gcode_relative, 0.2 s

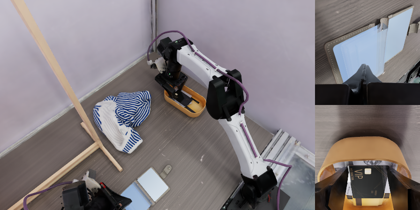R 470 -437 30, 11 1 -99, 5 -100 0, 53. L 286 7 31, 7 -67 -74, -7 -75 66, 0. Camera 148 6 759, 38 -39 -84, -71 -70 0

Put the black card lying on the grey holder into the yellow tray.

T1 G91 G1 X0.0 Y0.3 Z5.5 A0.0 B0.1 C0.0 S68.1
T2 G91 G1 X0.0 Y0.0 Z0.0 A0.0 B0.0 C0.0 S0.4
